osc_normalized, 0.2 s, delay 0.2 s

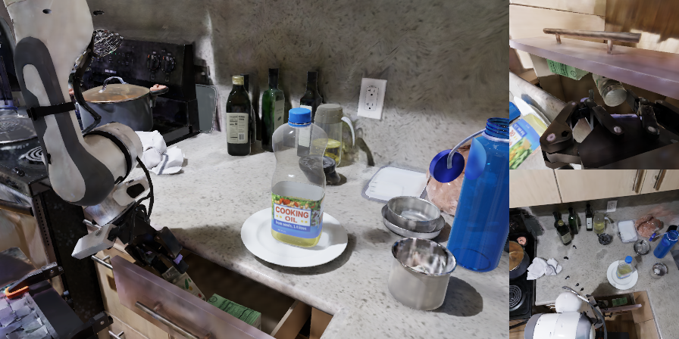R 377 -110 104, 33 -50 -80, -12 82 -56, 61. Camera 14 -646 624, 69 59 -42, 65 -76 0

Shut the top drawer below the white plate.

[-0.029, -0.021, 0.168, 0.037, 0.095, -0.022, -0.34]
